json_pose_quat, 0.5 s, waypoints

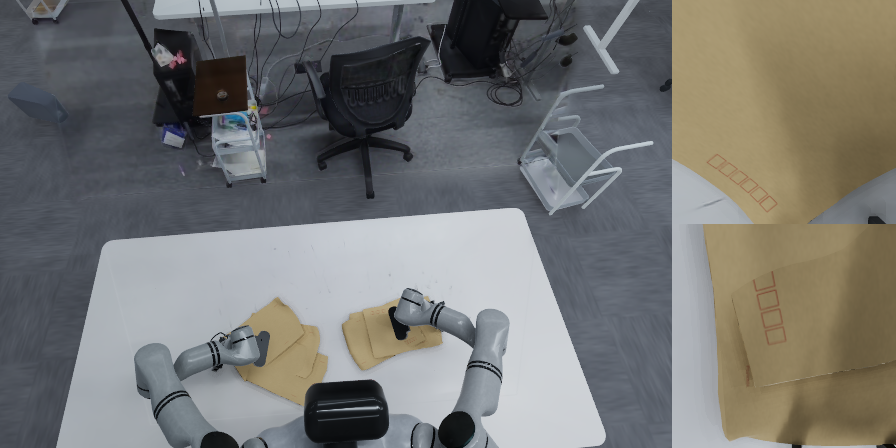R 341 -355 15, 9 -46 -88, 98 18 0, 64. L 277 373 15, 9 47 -88, -98 18 0, 64. Camera 53 -4 1254, 47 -3 -88, -8 -100 -1
{"right": {"position": [0.341, -0.355, 0.015], "rotation": [0.188, 0.620, 0.746, -0.155], "gripper": 0.064}, "left": {"position": [0.277, 0.373, 0.015], "rotation": [0.188, -0.621, 0.745, 0.158], "gripper": 0.064}}

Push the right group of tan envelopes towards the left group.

{"right": {"position": [0.322, -0.295, 0.015], "rotation": [0.178, 0.641, 0.730, -0.159]}, "left": {"position": [0.298, 0.322, 0.015], "rotation": [0.184, -0.634, 0.734, 0.160]}}
